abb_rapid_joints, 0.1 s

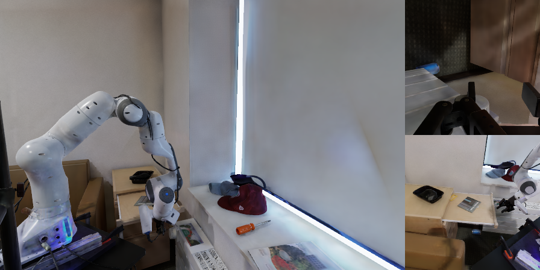R joints -42 48 10 -127 83 149 -82, 424 -141 -68, 37 49 -79, 47 63 62, 57. Camera -367 -834 579, 88 46 -13, 47 -88 1
MoveAbsJ [-41.6,48.3,9.9,-126.7,83.3,148.6,-81.9], vmax, fine, tool0;
g_MoveTo 56.8;

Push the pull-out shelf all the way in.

MoveAbsJ [-41.1,48.5,11.3,-126.6,84.7,149.3,-81.9], vmax, fine, tool0;
g_MoveTo 56.3;
